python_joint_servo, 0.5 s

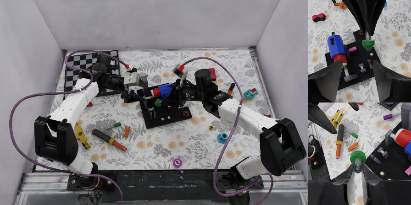R joints 30 83 53 6 -40 12, 286 -6 202, 28 90 -33, 79 -41 -45, 12. L joints -15 90 75 -42 65 66, 307 80 234, -1 -94 -35, -98 8 -20, 57. Camera -181 24 963, 51 2 -86, 0 -100 -2
right.servo_j([0.522, 1.452, 0.922, 0.096, -0.699, 0.218])
right.gripper.move(0.012)
left.servo_j([-0.261, 1.564, 1.312, -0.742, 1.137, 1.155])
left.gripper.move(0.057)

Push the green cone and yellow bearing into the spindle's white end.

right.servo_j([0.499, 1.450, 0.880, 0.352, -0.718, 0.388])
right.gripper.move(0.000)
left.servo_j([-0.268, 1.563, 1.335, -0.782, 1.120, 1.179])
left.gripper.move(0.056)
